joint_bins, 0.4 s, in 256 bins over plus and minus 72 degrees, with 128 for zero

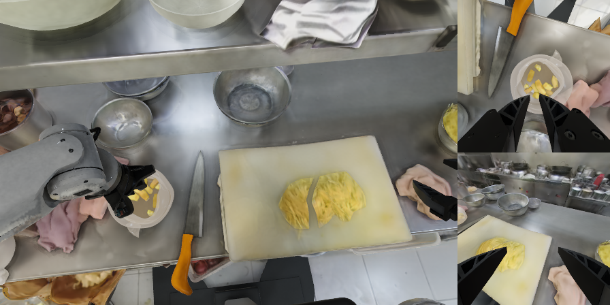R joints 11 56 -7 -129 55 31 49, 259 -411 227, 75 32 -58, 40 -92 1, 89. L joints 145 21 -136 -125 9 -20 -65, 339 227 121, 13 -7 -99, -27 96 -11, 27. Camera 110 29 773, 42 -5 -91, -12 -99 0

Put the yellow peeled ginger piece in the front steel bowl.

128 128 128 128 128 128 128 253 139 151 126 141 131 110 135 75
